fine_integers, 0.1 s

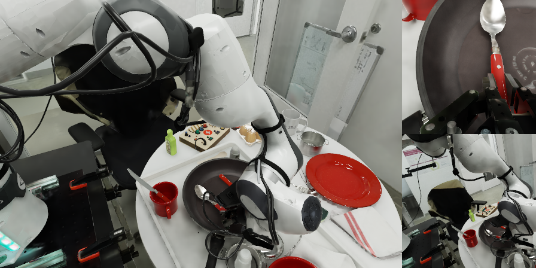R 504 -86 48, -14 65 -75, 98 22 1, 17. Camera 213 -458 751, 37 68 -64, 88 -48 0
50443,-8624,4802,-15640,-19675,-6128,1672

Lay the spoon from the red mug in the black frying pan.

50735,-8205,3004,-16133,-19292,-6109,4
